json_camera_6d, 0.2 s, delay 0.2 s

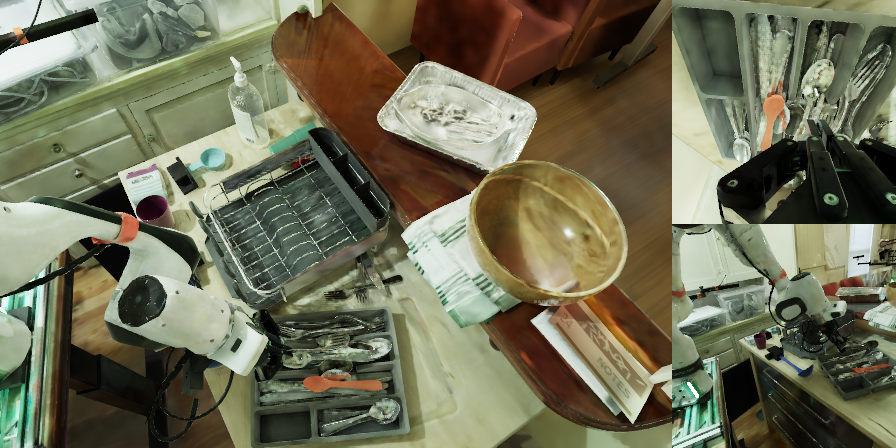R -98 247 822, 45 43 78, -15 -83 54, 4. Camera 960, 1 -50 -86
{"arm": {"position": [-0.098, 0.247, 0.822], "rotation": [-0.883, 0.359, 0.303, -0.149, -0.826, 0.543], "gripper": 0.004}}

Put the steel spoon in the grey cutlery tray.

{"arm": {"position": [-0.089, 0.264, 0.862], "rotation": [-0.872, 0.389, 0.299, -0.180, -0.821, 0.542], "gripper": 0.000}}
